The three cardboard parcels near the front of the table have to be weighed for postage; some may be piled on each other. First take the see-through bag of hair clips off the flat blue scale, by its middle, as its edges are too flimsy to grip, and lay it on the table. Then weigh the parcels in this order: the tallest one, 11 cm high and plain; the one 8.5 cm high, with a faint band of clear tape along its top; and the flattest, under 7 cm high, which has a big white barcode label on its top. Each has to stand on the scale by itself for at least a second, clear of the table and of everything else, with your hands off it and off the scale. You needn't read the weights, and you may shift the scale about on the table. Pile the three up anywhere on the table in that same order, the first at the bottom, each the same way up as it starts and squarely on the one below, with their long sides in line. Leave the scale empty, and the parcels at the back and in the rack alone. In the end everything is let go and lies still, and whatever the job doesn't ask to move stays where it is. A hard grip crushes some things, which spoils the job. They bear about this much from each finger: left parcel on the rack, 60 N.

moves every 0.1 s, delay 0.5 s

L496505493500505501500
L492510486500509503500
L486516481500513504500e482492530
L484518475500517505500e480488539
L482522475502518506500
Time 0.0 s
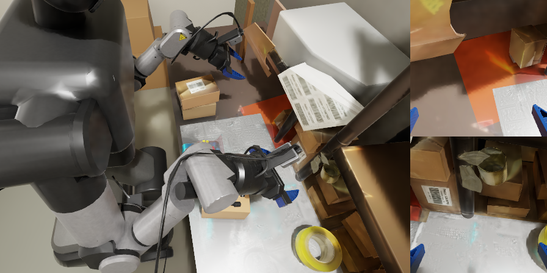C558 R555637306576560525533497406102e453628265 L535639417581559504503502400102e425634409

L483521474502518505500
L482521473501517506500e492489524
L483521474501517506500e496487526
L483521474502518505500
L483520474502518505500
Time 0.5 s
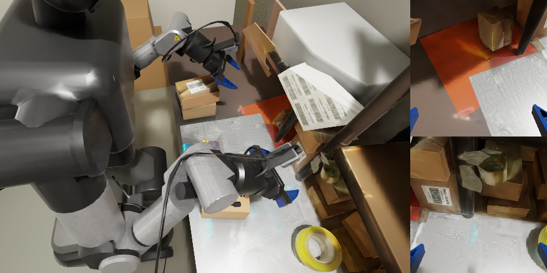C558 R555637306576560525533497406102e453628265 L529646406575564484478503403102e419631419

L484519473502518505500
L484519473503518505500e510491517
L484519473503517504500e512490517
L484519473504518504500
L484519472504518504500
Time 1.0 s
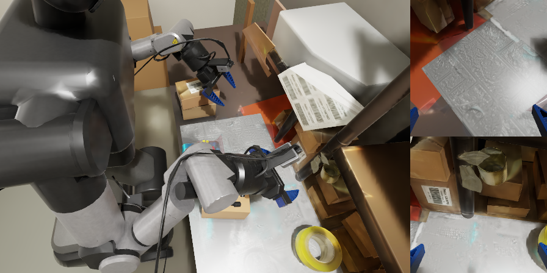C558 R555637306576560525533497406102e453628265 L520657392560571464447502415102e418626429

L484518472503518503500
L483519473503518503500e520495506
L484519473504518503500e523495506
L485519473505518503500
L484518473505518503500
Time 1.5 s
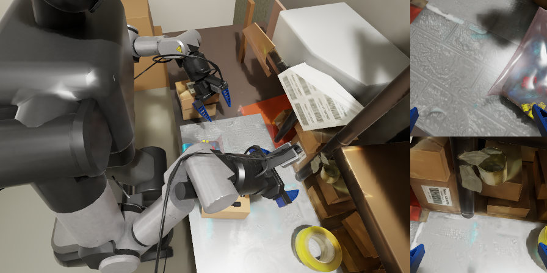C558 R555637306576560525533497406102e453628265 L512666378541577452423501437102e424623434

L491510483503511501500
L493509486502509501500e515495503
L491511485503510501500e518494503
L491510486503510501500
L494507490502507500500
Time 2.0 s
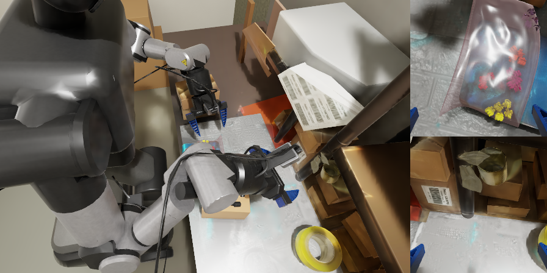C558 R555637306576560525533497406102e453628265 L503676364520583448406500465102e433622435

L495506491501506500500
L495506492501506501500e512496501
L496505493501505501500e513494502
L497504496502504500500
L497504495501503500500
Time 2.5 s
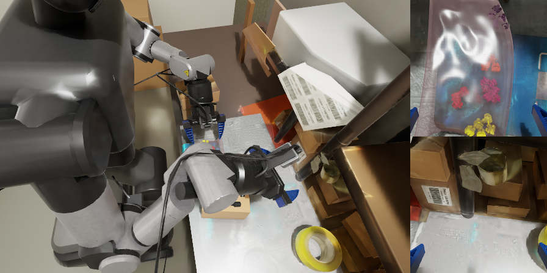C558 R555637306576560525533497406102e453628265 L500680357511585449402500480102e441622434

L497504495501503500500
L497503495501503500500
L497503495501503500500e510495502
L499502497e508495503
hold
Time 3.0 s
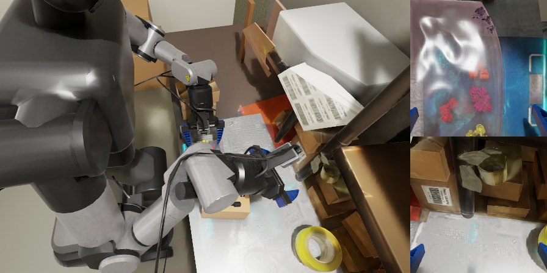C558 R555637306576560525533497406102e453628265 L498683354506586449401500488102e445621433

hold
hold
L501503499
L502505498500499500500
L503504497
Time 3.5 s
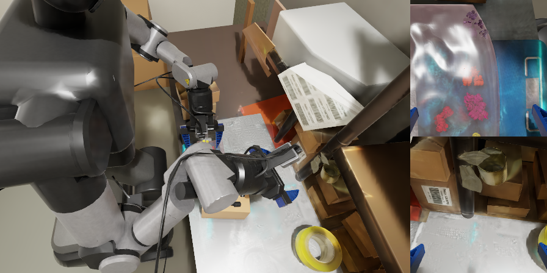C558 R555637306576560525533497406102e453628265 L497684352505587450400500491102e448620433

L502505498500498500500
L502505498
L501505497500498501500
L502506497
L502506497e503499499
L502505497500499499500e503499500
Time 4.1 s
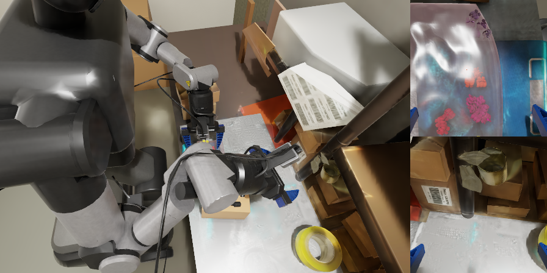C558 R555637306576560525533497406102e453628265 L498685352505587450401500490102e448620432

L503505498
L502505498500499500500
L502505497
L502505496
L502505497500499500500
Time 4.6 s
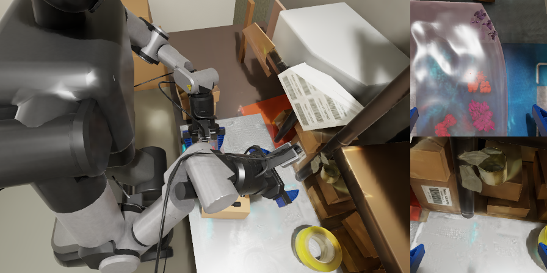C558 R555637306576560525533497406102e453628265 L499688350507587450401500487102e449621431

L502505497
L501505497
L501506497
L501505497
L501505496
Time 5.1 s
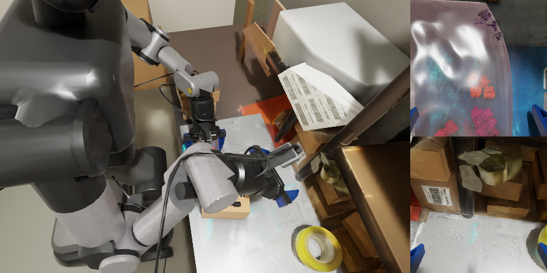C558 R555637306576560525533497406102e453628265 L500690349507587451401500486102e449622429

L501505496
L501505497
L501506497
L501506497
L500505497
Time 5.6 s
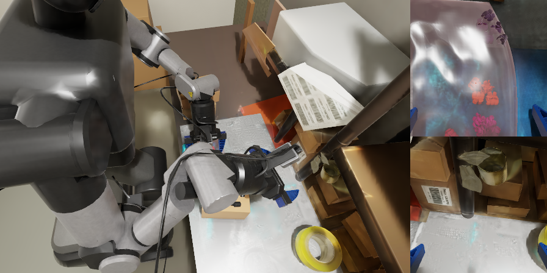C558 R555637306576560525533497406102e453628265 L500693348507587451401500485102e449623428

L500505499
L500500500
L500500500
hold
hold
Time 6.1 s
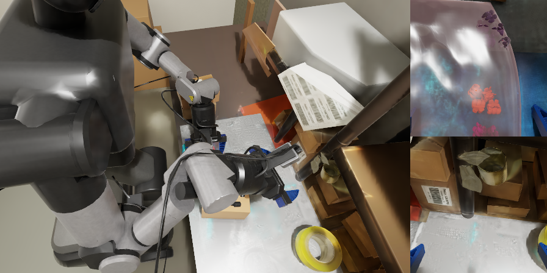C558 R555637306576560525533497406102e453628265 L501696346507587450401500485102e450624426

hold
L500501500500500500494
L500501500500500500494
L499500500500500500487
L499501500500500500487
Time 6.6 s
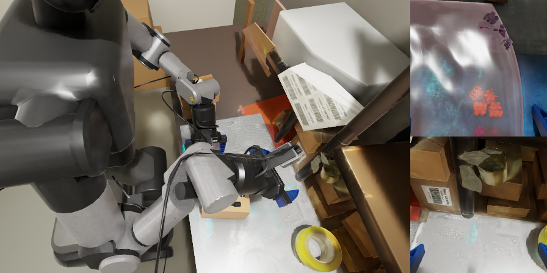C558 R555637306576560525533497406102e453628265 L501696346507587451401500485102e450624426

L498501500500500500487
L498501500500500500487
L498500500500500500487
L499500501500500500487
L501501501500500500487
L502501502500500500487
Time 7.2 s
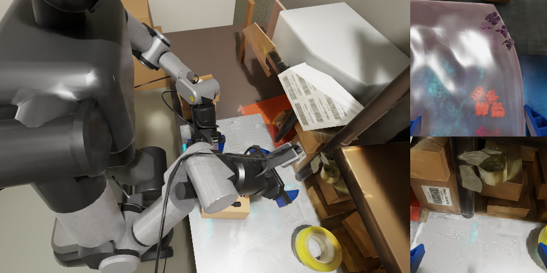C558 R555637306576560525533497406102e453628265 L502696346508586450401501485084e450624426

L502501502500500500487
L502501502501499499494
L502501502501499499494
L502488502500500500494
L502476502500500500504
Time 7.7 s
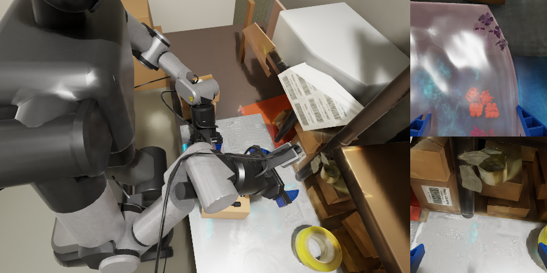C558 R555637306576560525533497406102e453628265 L500696345507586450401500486072e449624426

L505479500
L504491499
L503497500
L503497499
L503497499
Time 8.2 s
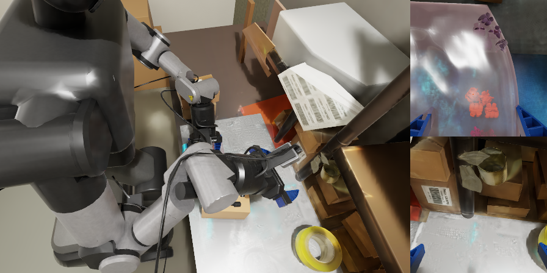C558 R555637306576560525533497406102e453628265 L500692346506587451401499485072e450623426

L503497499
L503498499
L502499499
hold
hold
hold
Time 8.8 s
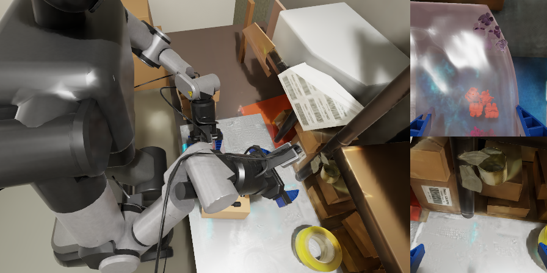C558 R555637306576560525533497406102e453628265 L500690346507587451401500485072e450623427

L501484503
L502467505500499500500
L508457516500497499500
L510456525500495499500
L513461535501494499500
L513464539500493499500e501470532
L514469544500492500500e497466535
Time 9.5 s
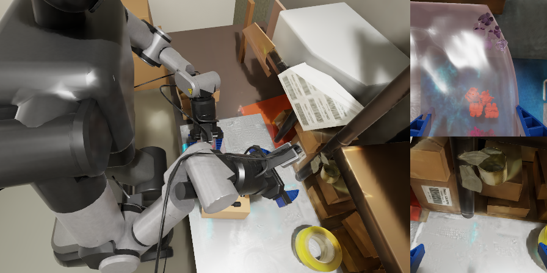C558 R555637306576560525533497406102e453628265 L501686347507587450401499485072e451621429

L514472547501492499500
L511478541501492499500
L507484535500493500500
L505486533500494501500e489476519
L503492521501496500500e495481513
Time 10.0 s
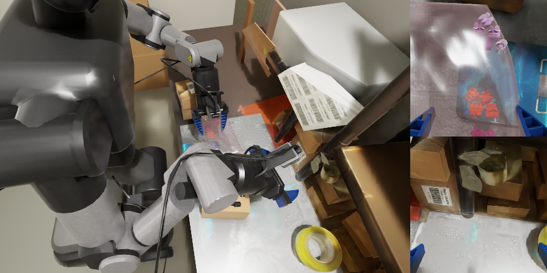C558 R555637306576560525533497406102e453628265 L507664364513586451404499473072e451609443

L504493522501496500500
L503491528500495500500
L505490537501493500500
L502495522501495500500
L501496522500495500500
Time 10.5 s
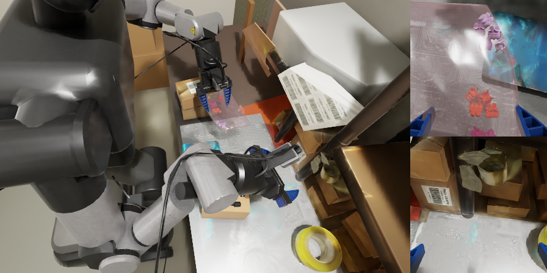C558 R555637306576560525533497406102e453628265 L511655381519586454408500462072e445598453

L500494530500494501500
L501493538501493501500
L501496523500496500500
L499498523500495500500
L498496531500494501500
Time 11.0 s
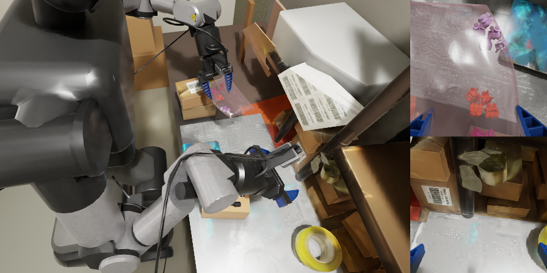C558 R555637306576560525533497406102e453628265 L513650393524586455411500454072e440591458

L498496539501493501500
L499498523500495500500
L497500523500495501500
L496500531500494501500
L496500539501492500500
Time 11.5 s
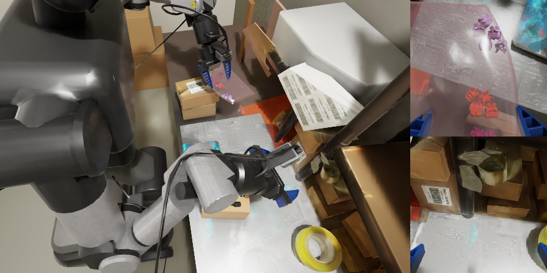C558 R555637306576560525533497406102e453628265 L513647408527586457416500446072e433584461

L496501523501495500500
L494503523500495501500
L493504531500494501500
L492506539501492501500e486499499
L495504523500495501500e491503499
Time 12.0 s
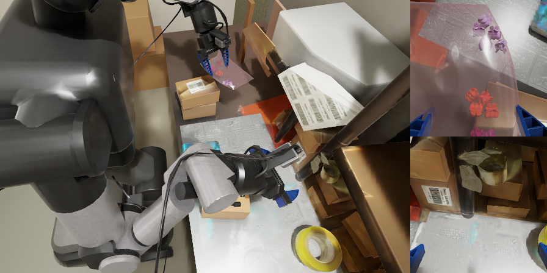C558 R555637306576560525533497406102e453628265 L513645421532586460421500438072e427579463

L494508521499496501500
L492511528500495500500
L489515534500492501500
L493510520500495501500
L494515517500496501500
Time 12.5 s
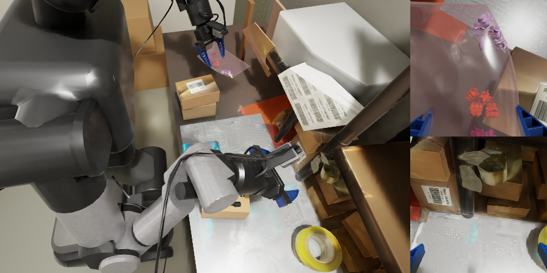C558 R555637306576560525533497406102e453628265 L510646435535586464428501431072e421576463

L493522521500496500500
L489529526500495501500
L490532520500496501500
L492534514500497501500
L494535511500497501500e501527492
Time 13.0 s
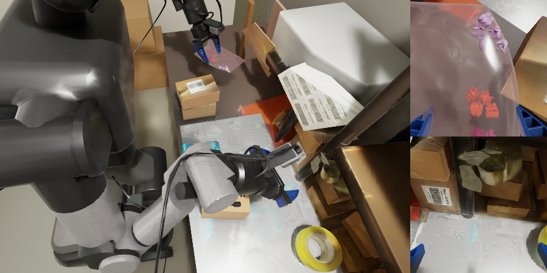C558 R555637306576560525533497406102e453628265 L508651447538586467434500425072e417578463

L497521507e501518494
L498521503
L499530505
L496539504
L499522502
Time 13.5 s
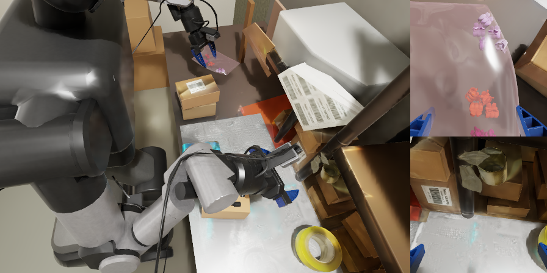C558 R555637306576560525533497406102e453628265 L504668458540587470439501421072e417587460

L499522500499499500500
L500530501
L497536500
L499533500
L499534500
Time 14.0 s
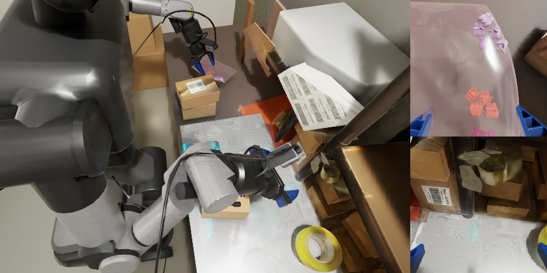C558 R555637306576560525533497406102e453628265 L503680459540587470440500420072e419597457

L499529499
L500522500
L500511500501500500521
L499503500500499501521
L497502500500500501513
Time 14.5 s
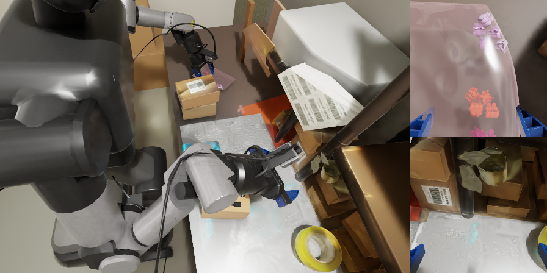C558 R555637306576560525533497406102e453628265 L503696460541586470440500420072e424605452

L497502501
L498502500
L498501500
L498501500
L495490502
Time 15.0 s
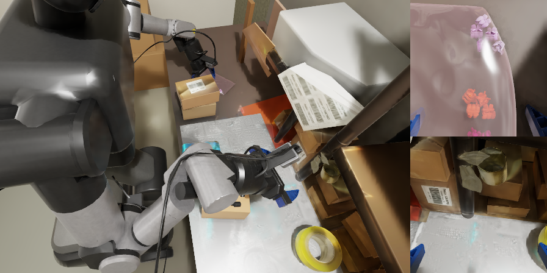C558 R555637306576560525533497406102e453628265 L504701460541586470441500420092e426608450

L493480504
L493472507
L492470506
L495482504e488494503
L499495501e496502498
L501499498
hold
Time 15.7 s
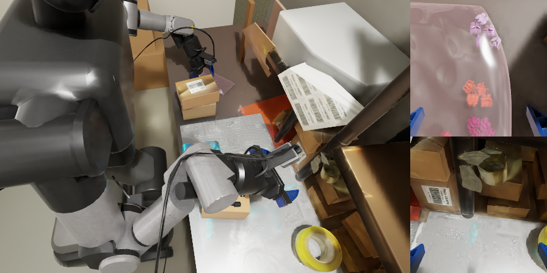C558 R555637306576560525533497406102e453628265 L501695461540587470441500420092e423605452

hold
hold
hold
hold
L500486499
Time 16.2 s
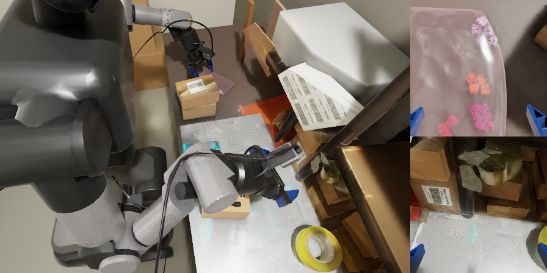C558 R555637306576560525533497406102e453628264 L500691462540587470440500420092e419602454

R499501500 L500472498
R498502499500498500500e502492481 L501465495500502499500
R497502498500497501500e502490475 L501466491
R497504495498497501500 L501466490500503500500
R499502497 L500479494
R497504495499498501492 L501481490500503499500
R495505494500495501492e497488476 L501476481499504499500
R494506492499495502495e496485471 L503470478499505499500
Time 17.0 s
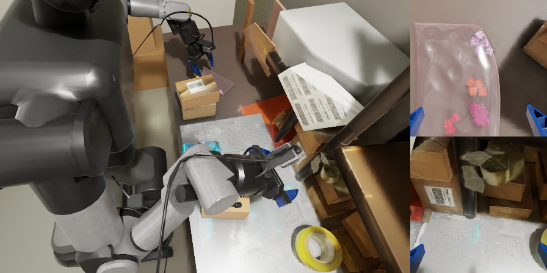C558 R555637306576560527535498406102e453627261 L500679460540586470440500420092e416597456

R496505491498498501500 L501483487500503500500e497497501
R496505493499496501491 L502487483500504499500e499501499
R492507493499493502491 L504484473498506499500
R492509488498493502495 L505480469498508498500
R495506491499496501500e495487483 L504487482500505498500
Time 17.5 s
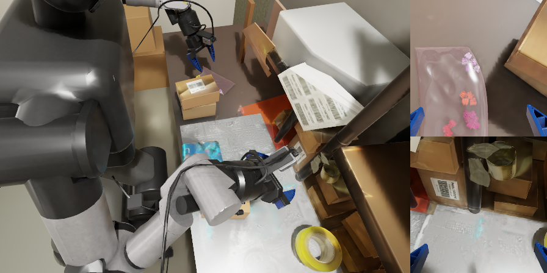C558 R552639304572562532542498409095e451623252 L501664452539586466435500424092e413590459

R495507490499496502491e496486482 L504491479500505499496
R491509492499492502491 L504492471499506499500
R491510488498492502495 L506490464498508499500
R494507490498496502500 L504494478499505499500
R494506490498496502491 L504495478499505499500
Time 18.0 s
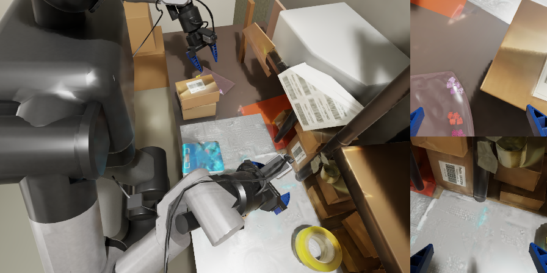C558 R550642302568563538550498414086e449618245 L503657443537585462428500430092e413588460

R491508491499492502491 L505497470499507499500
R491510487498492502494 L506496462499509498500e513513497
R495507490498496501500 L504497476499505499500e509511497
R494506492499495501490 L505498476498505499495
R491508492499492502491 L506501469499507499495
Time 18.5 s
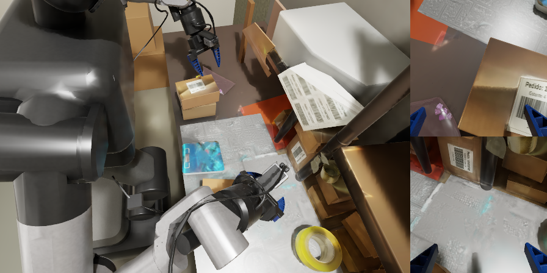C558 R545646299560566545562498421074e446611237 L504654429534583457422500438088e416588460

R491511487497492503495 L506500461498508499500
R495506491498495502500 L504499475499505499500
R495506491499495501490 L504501476499506499500
R491508491498492501490 L505503469498507499500
R490510488497492502495 L506503463498508499500
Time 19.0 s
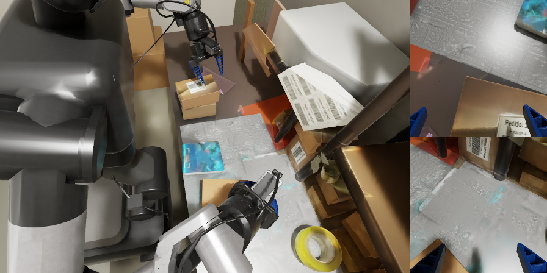C558 R540650295551569552572498431061e445606233 L507653414530582452415500447084e421593459

R494507492498495502500 L503502476499505499500
R494507491499495502491 L504502476499505499500
R491508491498492501491 L505505469498506499500
R491510488497492502494 L506505462498508499500
R494506493499495502500 L504504477499505500500
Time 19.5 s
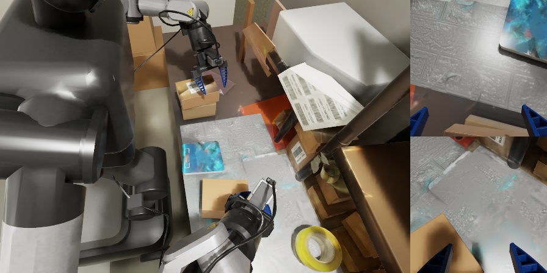C558 R537653291543571555580498440051e445602230 L509654400526581447410500456084e428598457

R494506493499495501491 L504504477499504500495
R491508492498492501491 L504507471499506500495
R490510490497492502495 L505507463498508499500
R494506494498495501500 L504504478499504499500
R494506494499495501490 L503505477498504500500e515503493
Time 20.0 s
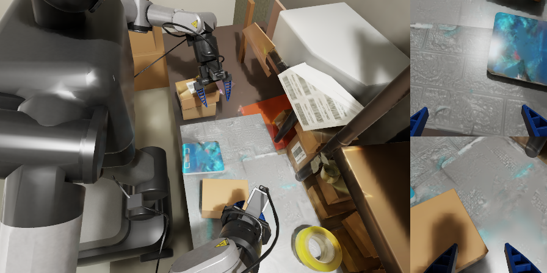C558 R532657287533574558587499451042e446600228 L511656385521579442406500467084e437604452

R491508492498492501490 L505508470498506500500e520505488
R490509490497492502495 L504509464498508500500
R494505495498495501500 L503505477499505500500
R494506495499495501491 L503506478499504500500
R491508492498492501491 L505510471499505499500
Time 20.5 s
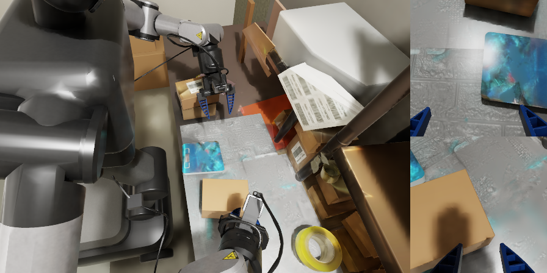C558 R528660284525576560593499463029e448598227 L513659372516578439403500475079e445609446

R490509490497491501495 L504511464498507499500
R494505494498495501500e506490495 L503506478499504500500
R494506495499495501492e506489494 L503507478499504500494
R491509492498492501492 L504510472499505500494
R491509491497493501500 L503510469499506500500
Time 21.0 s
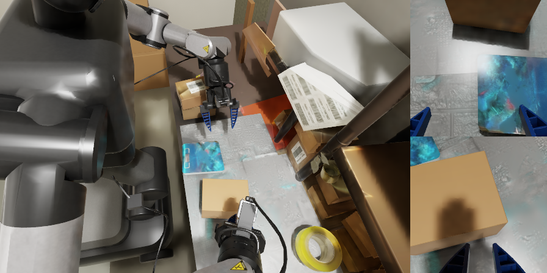C558 R524664280515579559597499476016e449597226 L514664357510576436401500485079e453612439

R494505494498495501500 L503507478499504500500
R494504495499496501493 L502506482499503500500
R495504496499496500493e505490496 L502506484499503500500
R496504496499497500500e505489495 L502504486
R496504495498497501500 L502503489500502500500
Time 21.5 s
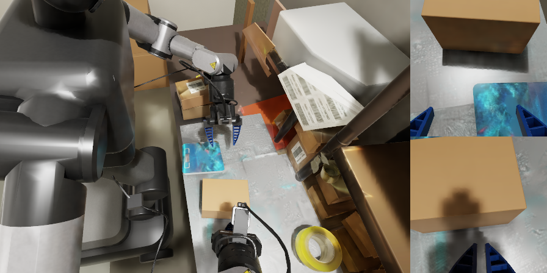C558 R520668277507581558599499488007e452594225 L516668343504575433400500494074e460616429

R497503497 L501503491
R498502498499498500500 L501503492500502500500
R497502498 L501503493
R497502498499498501500 L501502493
R498502498e504492497 L501502494499501500500
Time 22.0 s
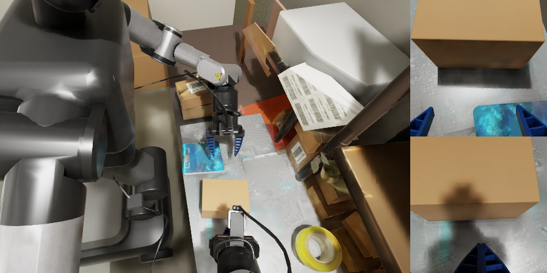C558 R518669275503582557600500495000e453591224 L516671336501574432400500498074e463617423

R499502498e504492497 L501502494
R499502497 L500501496
L500500498
hold
hold
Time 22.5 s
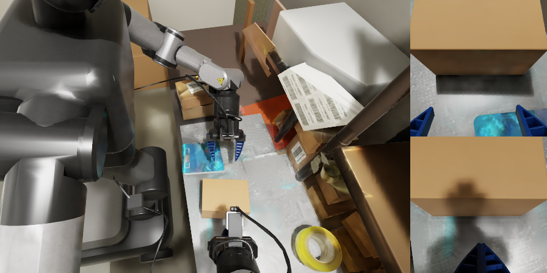C558 R517670275501583556600500498000e454591224 L517672333500573432400500500074e465618420

hold
R500510506 L501509491500501499500
R500520514 L502518483500502499500
R499526521501501500500 L500523478
R500527522 L501524477500502501500
R499525520501502500500 L500523478
R500522519 L501519480500501500500
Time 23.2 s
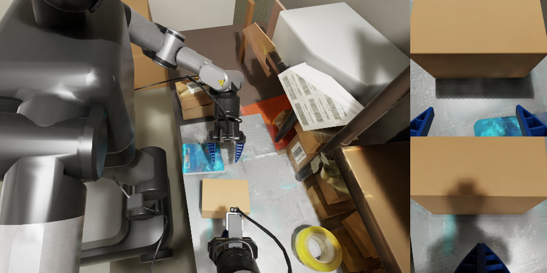C558 R517672274501583555600500498000e455591224 L517674331500573432400501501074e466618417

R500515517 L501513483
R501508516 L500507485
R501502512 L500501489e509494495
R500498510 L499498492e509493499
R501497508 L500498495
